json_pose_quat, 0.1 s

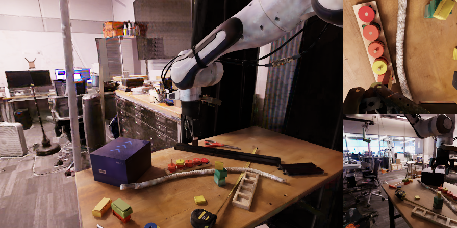R 616 -77 161, -6 2 -100, -83 55 6, 81. Camera 133 471 469, 71 -66 -26, -68 -73 -3
{"arm": {"position": [0.616, -0.077, 0.161], "rotation": [0.022, 0.472, -0.881, -0.023], "gripper": 0.081}}

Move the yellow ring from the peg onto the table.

{"arm": {"position": [0.677, -0.087, 0.131], "rotation": [0.000, 0.552, -0.834, -0.001]}}
